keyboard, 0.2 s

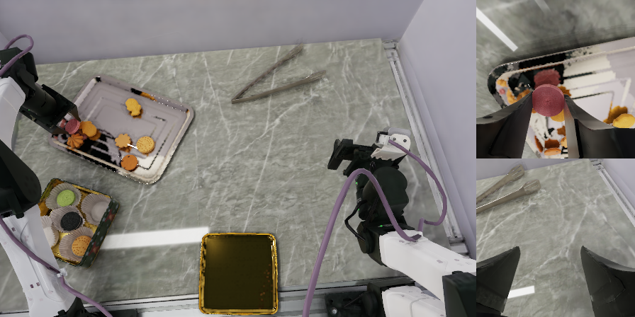R 264 672 317, 9 18 98, 99 8 -11, 83. L -479 760 433, -13 97 21, 56 -10 82, 43. Camera 790, -2 92 39, 100 2 0

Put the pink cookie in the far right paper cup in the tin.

L> d7 r34 s12 i4 e4 j2 x43
